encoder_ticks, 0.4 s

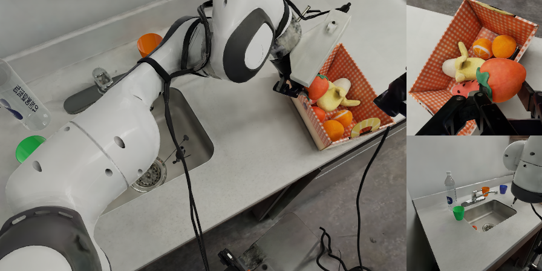R joints 36 79 -90 -118 50 117 -82, 367 -450 188, -38 -45 -81, -23 89 -39, 43. Camera 197 -2 769, 34 -28 -90, -63 -78 0
2458,2947,1019,708,2615,3381,1117,43

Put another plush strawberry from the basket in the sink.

2495,2936,983,745,2581,3303,1152,4
